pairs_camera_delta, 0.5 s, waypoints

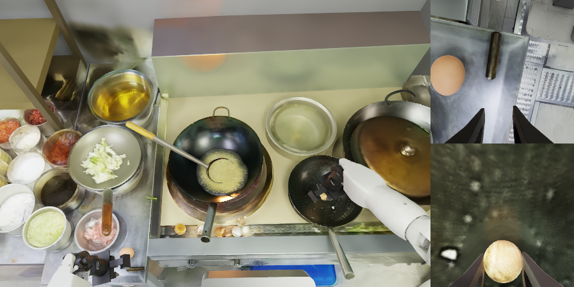R 448 209 1405, -5 54 84, -50 -74 45, 34. L -351 448 1211, 29 43 85, 18 85 -49, 28. Camera 1372, -2 -50 -87

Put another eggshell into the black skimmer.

R: position x=-2 y=-5 z=+10 rotation rx=+0.7 ry=-0.5 rz=-0.7 grip=+13 | L: position x=+0 y=+0 z=+0 grip=+1
